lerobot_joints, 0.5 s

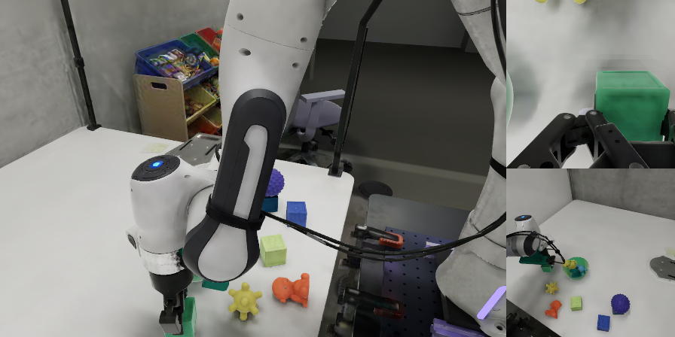R joints 14 42 3 -123 -9 165 6, 515 172 63, 1 0 -100, -35 94 0, 48. Camera 242 520 657, 29 -80 -52, -94 -34 0
{"j1.pos": 13.9, "j2.pos": 41.6, "j3.pos": 3.3, "j4.pos": -123.2, "j5.pos": -9.3, "j6.pos": 164.7, "j7.pos": 5.6, "grip.pos": 55}

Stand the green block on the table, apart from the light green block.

{"j1.pos": 16.1, "j2.pos": 46.2, "j3.pos": 1.3, "j4.pos": -121.0, "j5.pos": -9.9, "j6.pos": 166.8, "j7.pos": 6.8, "grip.pos": 9}
